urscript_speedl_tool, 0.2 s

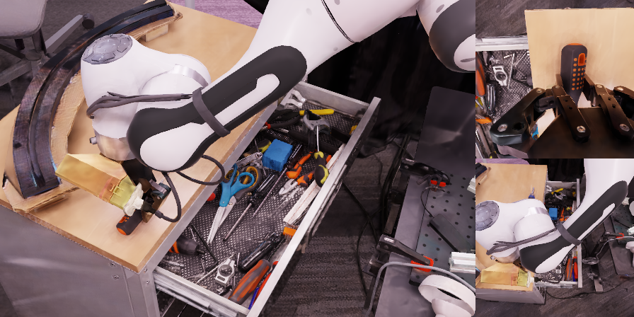R -172 810 654, 1 100 0, -86 1 50, 28. Camera 827, 0 72 69, 100 0 0

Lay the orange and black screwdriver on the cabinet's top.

speedl(in_tool([0.000, 0.000, 0.000, 0.00, 0.00, 0.00]), a=5)
rq_move(255)
